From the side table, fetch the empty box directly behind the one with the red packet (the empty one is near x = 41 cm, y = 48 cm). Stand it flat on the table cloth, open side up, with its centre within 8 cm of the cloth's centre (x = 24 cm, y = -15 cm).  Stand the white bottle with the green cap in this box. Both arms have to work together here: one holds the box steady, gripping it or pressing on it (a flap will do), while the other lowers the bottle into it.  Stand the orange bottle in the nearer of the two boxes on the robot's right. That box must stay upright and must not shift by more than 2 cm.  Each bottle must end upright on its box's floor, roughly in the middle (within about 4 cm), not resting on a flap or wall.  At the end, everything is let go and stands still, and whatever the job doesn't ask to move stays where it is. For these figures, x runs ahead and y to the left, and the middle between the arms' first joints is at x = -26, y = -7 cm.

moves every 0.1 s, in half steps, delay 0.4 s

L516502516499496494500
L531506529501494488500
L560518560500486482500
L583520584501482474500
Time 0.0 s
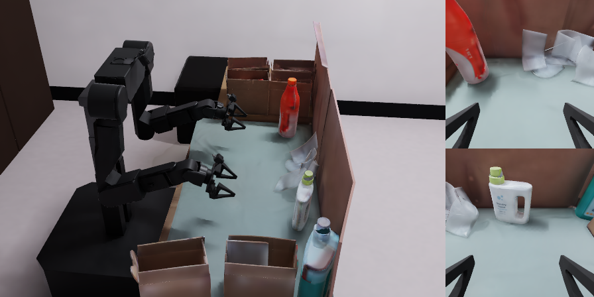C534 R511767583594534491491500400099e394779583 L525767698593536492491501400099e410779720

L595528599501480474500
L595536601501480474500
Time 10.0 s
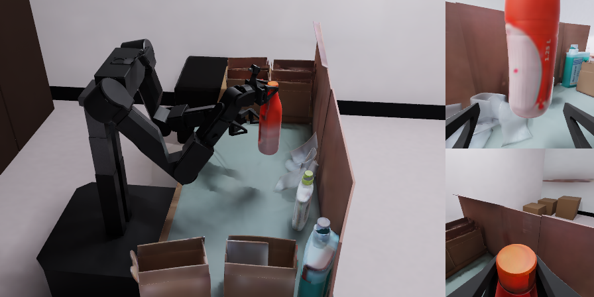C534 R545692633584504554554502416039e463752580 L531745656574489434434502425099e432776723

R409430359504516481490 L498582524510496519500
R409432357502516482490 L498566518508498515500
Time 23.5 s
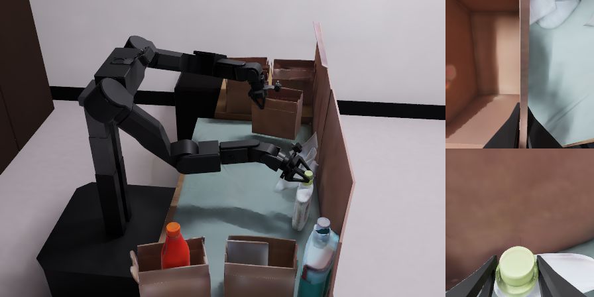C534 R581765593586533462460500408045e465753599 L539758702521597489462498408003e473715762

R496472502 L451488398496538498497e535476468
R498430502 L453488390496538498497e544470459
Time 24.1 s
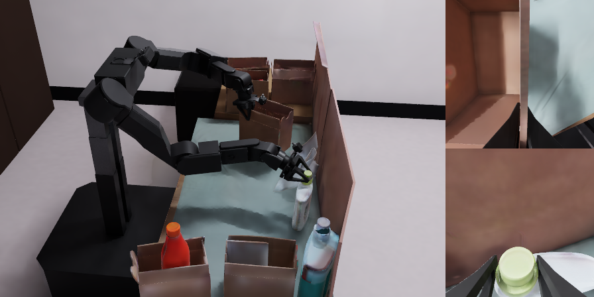C534 R579766593583541463459500409045e465753597 L524759683516598486436499423003e478712758

R479246514501448468490 L469492391498538496497e553462426
R474260519499450468490 L469494395500536498497
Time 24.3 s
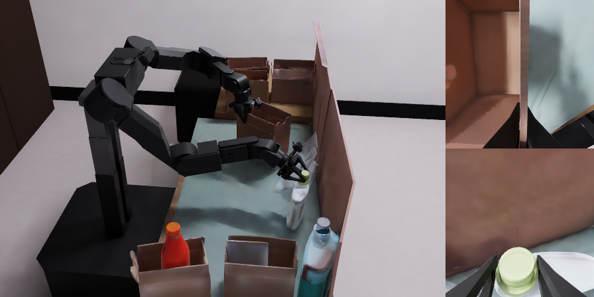C534 R577764594581549468465498407045e465753593 L521759674514598483427499431003e481711754

R474274517499454470490 L475504390498532498497
R479308514501466474490 L483518393500528500497
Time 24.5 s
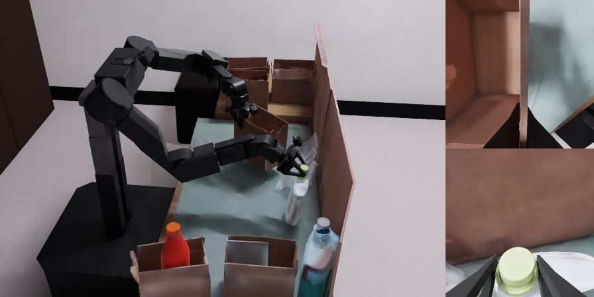C534 R575752592585548480478499403045e463753585 L518760665513597481420499441003e485710748

R483338506499476474490 L493520396500524500497e538482404
R489384509500486478490 L502524399500518498497e534478402
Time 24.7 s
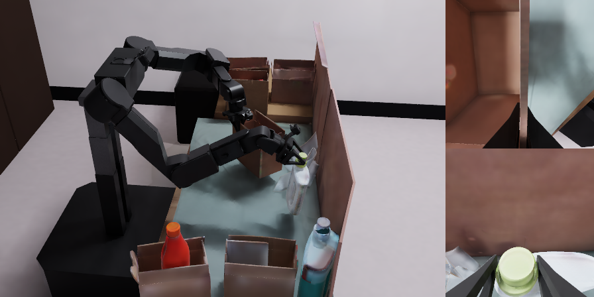C534 R572738594589546496496500400045e463751577 L514759655512597479413500452003e489708741

R493412511500494482490 L506524405502516498497
R497424514500496484490 L506532417500514498497
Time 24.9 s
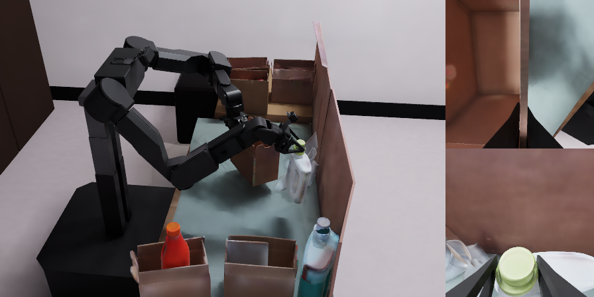C534 R570726595589544507508501400045e464748572 L511761646508597478408499461003e493709733

R497422514500496482490 L505542435500510500497
R497422514500496480490 L504542463
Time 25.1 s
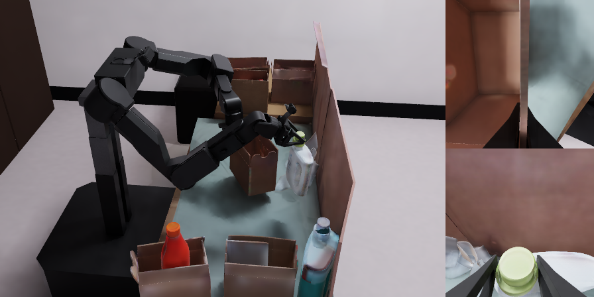C534 R569721594590543512512501401045e464746570 L511765636507597477405499468003e496708725

R497422514500496480490 L500546482
R497432514499494486490 L497526488502500500514e502502482
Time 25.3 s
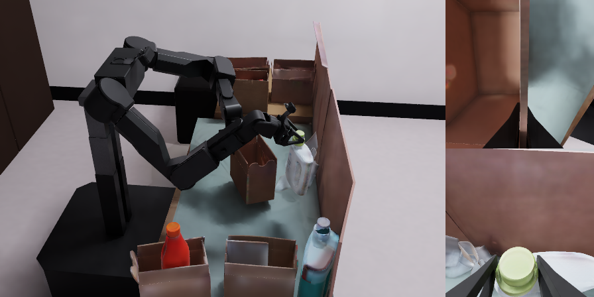C534 R569722594589543511512501401045e464746570 L511767628507597476404500473003e498708717

R499456510499496490490 L495508486500502500511e504494483
R498486504 L497502490502502500508
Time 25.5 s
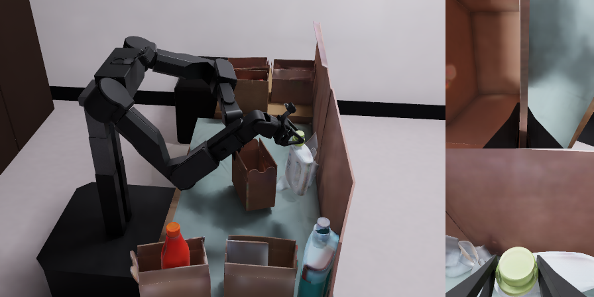C534 R569720594590542511512501401045e465745570 L512771625506597476403500474003e498710714

R498510502 L497500490
R500512500 L497500490
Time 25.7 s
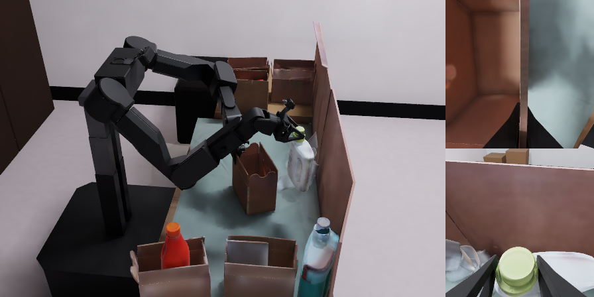C534 R569714595592537513513501401045e466744569 L512774625506597476403500474005e498711712

R500510500 L497500490
R500504500 L495488490493502491500
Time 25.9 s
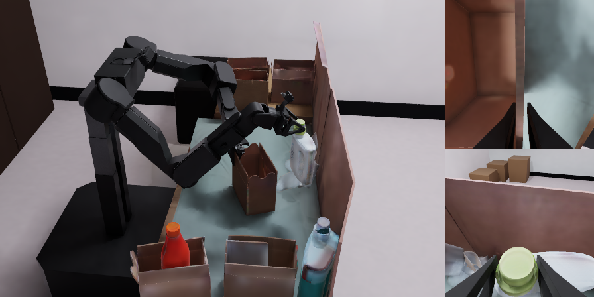C534 R569710596593535513514500401045e466743569 L512775625507597476403500474013e498711712

R500504500 L493476493488504479500
L482468500482510462500
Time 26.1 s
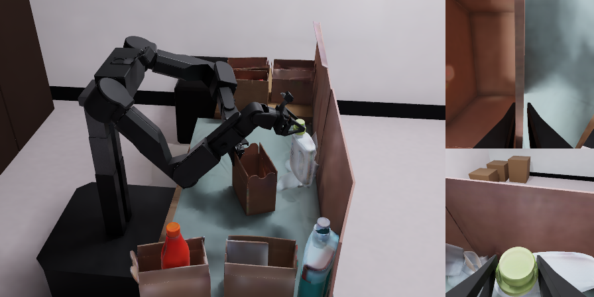C534 R568711596593535513514500401045e466743569 L512775625507597477403501475013e498711712

L481468510477512450500
L470482519481516450500
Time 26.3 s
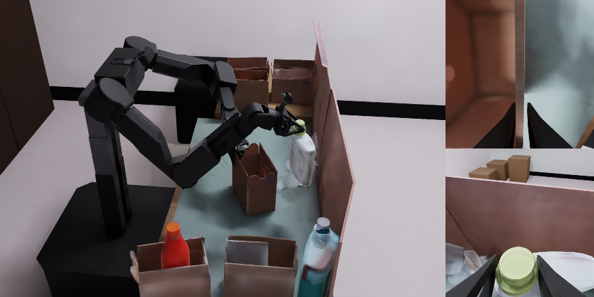C534 R568711596593535513514500401045e466743569 L513775624509597476404502473013e498710712

L463496516483518450500
L459510512485520453500e481546532
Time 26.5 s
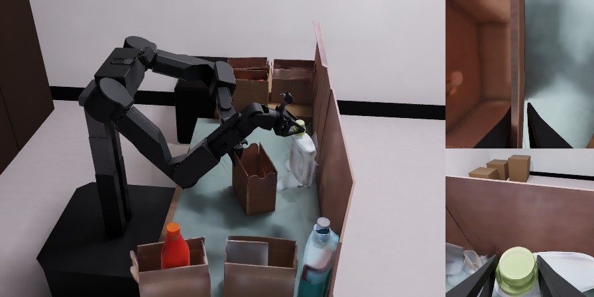C534 R568712596593536513514500401045e466743569 L514771622523592469405515475013e498710713

L461516516489518453500e479552530
L470520519491518453500
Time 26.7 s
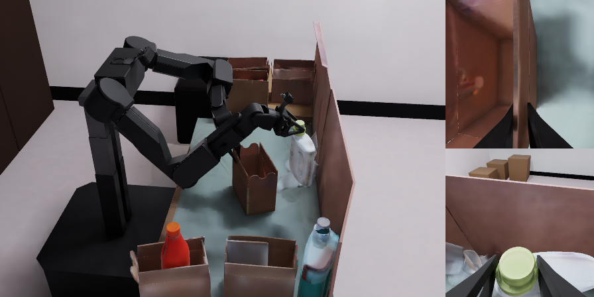C534 R568712596593536513514500401045e466743569 L514767623542582461409535476013e497711717

L470522519495520452500
L480520522497518450500
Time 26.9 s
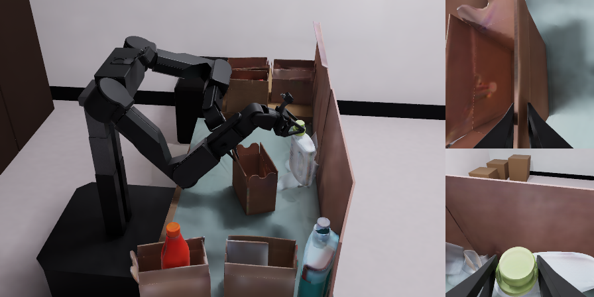C534 R568712596593536513514500401045e466743569 L512766622554570453417552481013e496714719

L482526522501518452500
L490532523505516449500
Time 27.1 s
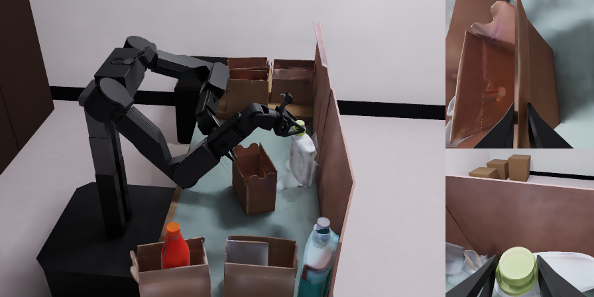C534 R568712596593536513514500401045e466743569 L510767623564556447428567484013e494718720

L499532526507514447500e475542527
L503536528511514449500e473544531
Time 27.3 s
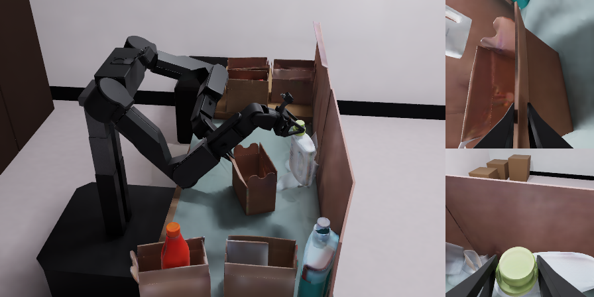C534 R568712596593536513514500401045e466743569 L507766623569540440442580487013e493721721

L507536529511510451500
L515522525513508446500
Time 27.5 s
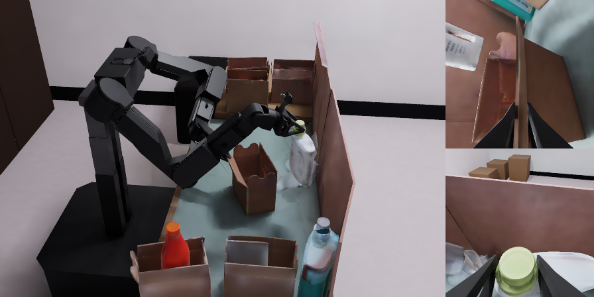C534 R568712596593536513514500401045e466743569 L505767623571525434459591490013e492724721

L512526521515508446500e482526518
L508526517514506458500e478528520
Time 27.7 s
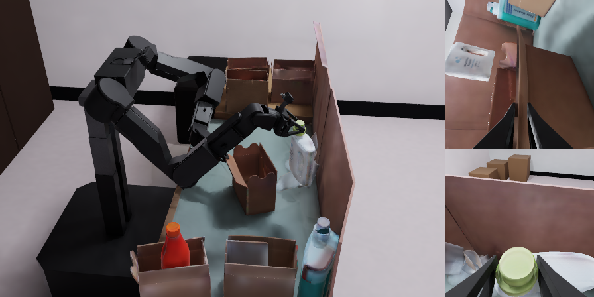C534 R568712596593536513514500401045e466743569 L503769624569513429477597495013e490727722

L514526523509498473500
L516508520504498483500
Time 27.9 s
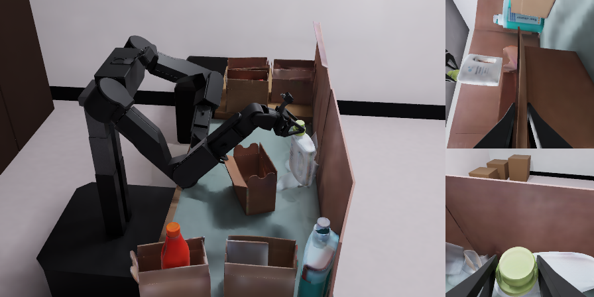C534 R568712596593536513514500401045e466743569 L504770625567501426498600499013e489730723

L518502516502496496500
L509500513
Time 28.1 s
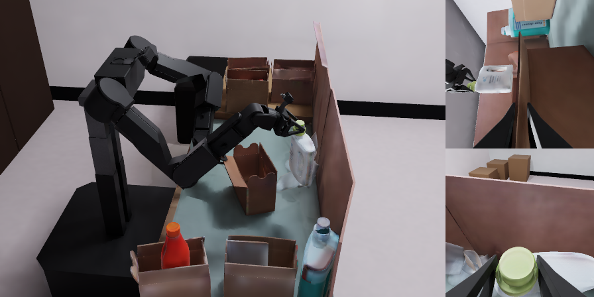C534 R568712596593536513514500401045e466743569 L503772625563494422514599504013e488732724

L509498513
L509498513
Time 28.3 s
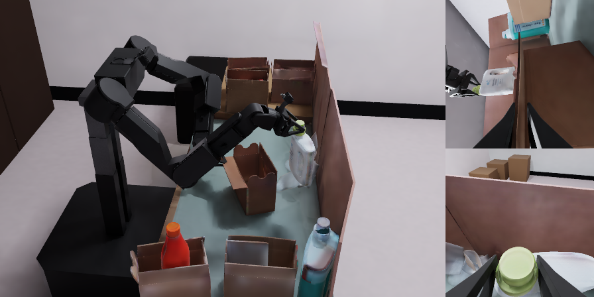C534 R568712596593536513514500401045e466743569 L503773626561491422521598506013e487733724

L509498513
L507498509
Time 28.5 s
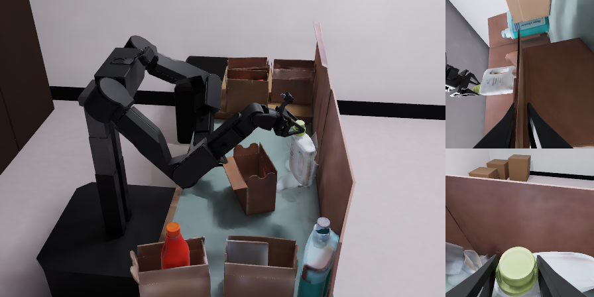C534 R568712596593536513514500401045e466743569 L503773626561491422521598506013e487733724

L504496502
hold
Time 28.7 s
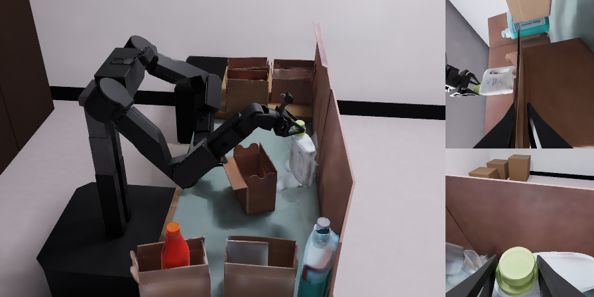C534 R568712596592536513514500401045e466743569 L503774626562491422521597506013e487733725

hold
hold
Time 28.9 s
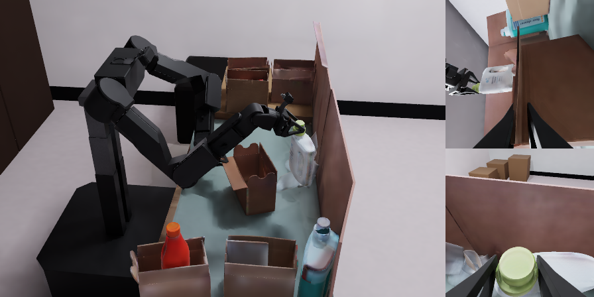C534 R568712596592536513514500401045e466743569 L504774627562491422522597506013e487733725

hold
R485500512 L498500500500500500486
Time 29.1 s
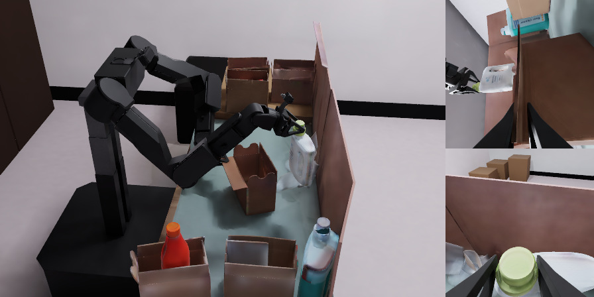C534 R568712596592536513514500401045e466743569 L505773627563491423522597506013e487733725

R472500521 L498502500500500500486
R442496546
R426488560
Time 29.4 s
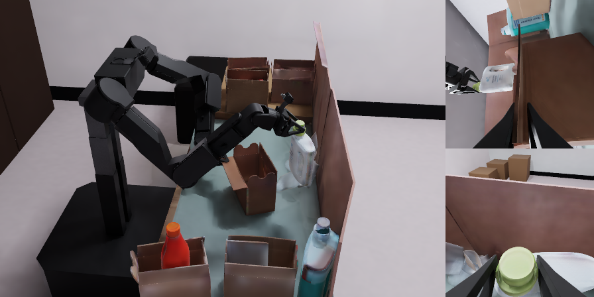C534 R568712596592536513514500401045e466743569 L505773627563491423522597506013e487733725

R408480582499494494490 Le489512511
R399476597499492492490 Le489512511
